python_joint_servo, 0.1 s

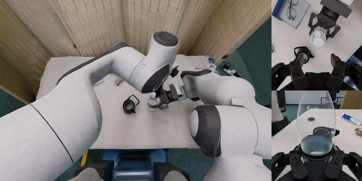R joints 1 33 -12 -120 65 92 158, 464 -118 97, -22 92 -32, 97 23 -1, 59. L joints -8 4 -30 -112 2 116 -33, 454 -95 295, -1 -1 -100, -77 -64 2, 60. Camera 196 -23 861, 41 2 -91, 3 -100 -1
right.servo_j([0.013, 0.572, -0.202, -2.102, 1.133, 1.607, 2.765])
right.gripper.move(0.059)
left.servo_j([-0.133, 0.076, -0.531, -1.958, 0.031, 2.016, -0.578])
left.gripper.move(0.060)

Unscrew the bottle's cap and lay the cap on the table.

right.servo_j([0.026, 0.574, -0.212, -2.103, 1.143, 1.592, 2.750])
right.gripper.move(0.020)
left.servo_j([-0.152, 0.138, -0.534, -1.906, 0.072, 2.024, -0.640])
